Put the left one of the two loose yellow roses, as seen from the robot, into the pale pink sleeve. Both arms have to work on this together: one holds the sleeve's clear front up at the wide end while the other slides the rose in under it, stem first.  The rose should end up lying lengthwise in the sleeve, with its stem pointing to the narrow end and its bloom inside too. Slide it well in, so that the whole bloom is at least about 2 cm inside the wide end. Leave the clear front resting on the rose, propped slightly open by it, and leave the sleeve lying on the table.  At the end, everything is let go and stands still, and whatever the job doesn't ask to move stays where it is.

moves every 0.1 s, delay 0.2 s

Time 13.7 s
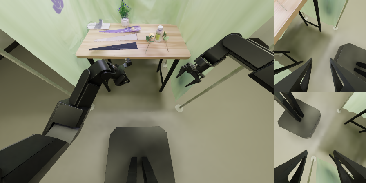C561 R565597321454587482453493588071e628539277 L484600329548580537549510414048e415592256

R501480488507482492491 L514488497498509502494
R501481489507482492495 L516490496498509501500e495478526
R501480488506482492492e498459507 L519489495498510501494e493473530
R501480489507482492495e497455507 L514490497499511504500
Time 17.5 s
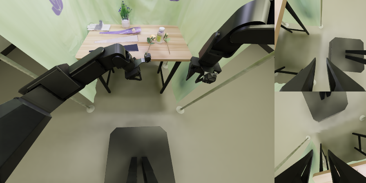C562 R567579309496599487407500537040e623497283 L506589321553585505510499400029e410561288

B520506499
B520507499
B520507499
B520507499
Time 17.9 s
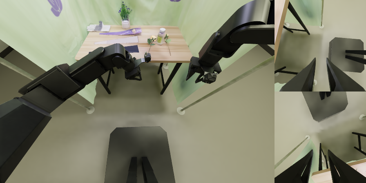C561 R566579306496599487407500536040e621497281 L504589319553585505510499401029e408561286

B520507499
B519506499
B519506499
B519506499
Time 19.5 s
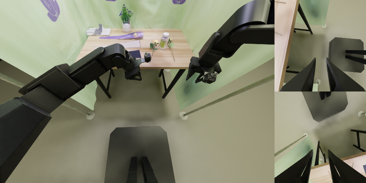C561 R566581309495599487407500537040e621499283 L504590322553585505510499400029e408563289

B520506499
B520506499
B519506499
B519506499
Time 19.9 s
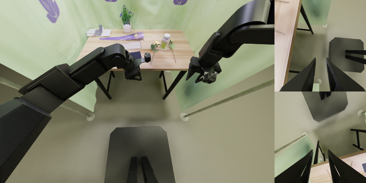C562 R566581308496599487407500536040e621499282 L504591321553585505510499401029e409563287

B519507499
B519507499
B519507499
B520507499
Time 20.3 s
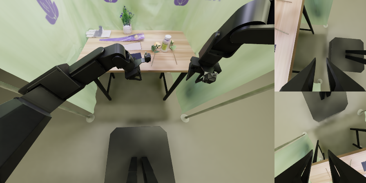C561 R565582310496599487406500535040e621500285 L504592322553585505511499401029e409564288

B520506500
B520506499
B520506499
B519506499
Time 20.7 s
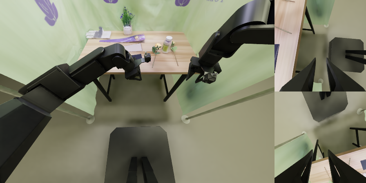C562 R568581310496599487407500536040e624499285 L507591323553585505510499401029e411563290

B519507499
B519507499
B519507499
B520506499
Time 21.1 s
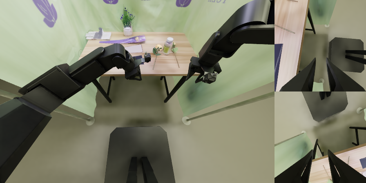C562 R566587310496599487407500536040e622505284 L505597322553585505510499401029e409569289

B520506499
B520506499
B520506500
B519507500
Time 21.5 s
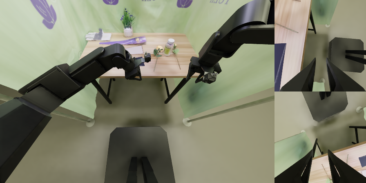C562 R564581309496599487407500536040e620499284 L502591321553585505511499401029e407563287

B519507499
B519507499
B519507499
B519506499
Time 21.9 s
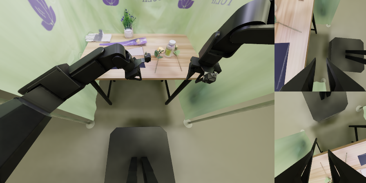C562 R564581310496599487406500535040e620499285 L503590322552585506512499401029e408563287

B520506499
B520506499
B520506499
B520507499
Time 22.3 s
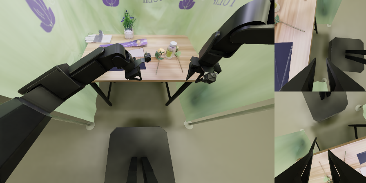C561 R566583308496599487407500536040e622501282 L505592321553585505510499401029e409565287

B519507499
B519507499
B519507499
B519506499
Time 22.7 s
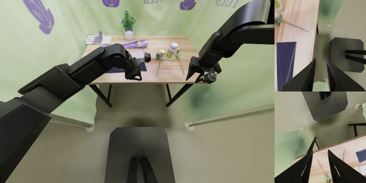C561 R566582309495599487407500537040e621500282 L504591322553585504509499400029e408564290

B520506499
B520506499
B520506499
B520507499
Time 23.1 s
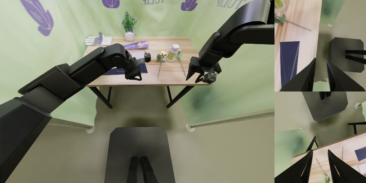C561 R567579310496599487406500535040e622497285 L505589322552585506512499401029e410561287

B519507499
B519507499
B519506500
B519506500
